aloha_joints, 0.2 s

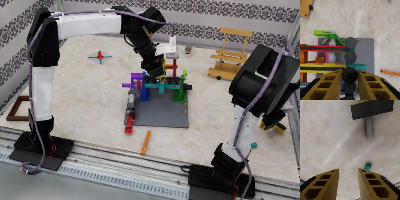R joints -33 86 55 -58 -8 18, 220 -414 70, 7 11 -99, -77 -62 -13, 29. L joints -44 107 98 -54 17 31, 281 -56 180, 9 -49 -86, -99 -16 -1, 23. Camera -433 -181 755, 69 17 -70, 23 -97 -1
[-0.763, 1.875, 1.702, -0.939, 0.292, 0.546, 0.25, -0.570, 1.509, 0.963, -1.013, -0.146, 0.312, 0.31]

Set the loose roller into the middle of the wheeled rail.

[-0.764, 1.873, 1.707, -0.944, 0.294, 0.543, 0.00, -0.628, 1.545, 0.974, -1.129, -0.118, 0.341, 0.31]
